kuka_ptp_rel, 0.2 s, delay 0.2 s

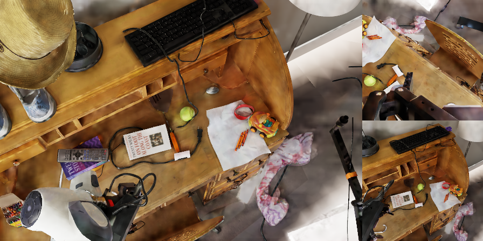R joints 0 -9 4 -112 -24 88 -13, 456 -77 429, -21 -45 -87, -36 86 -36, 84. Camera 255 -60 1403, 30 -27 -91, -66 -75 0

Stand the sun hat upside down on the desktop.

PTP_REL {A1 1.86, A2 4.26, A3 1.40, A4 4.79, A5 -6.09, A6 -4.17, A7 -3.81}
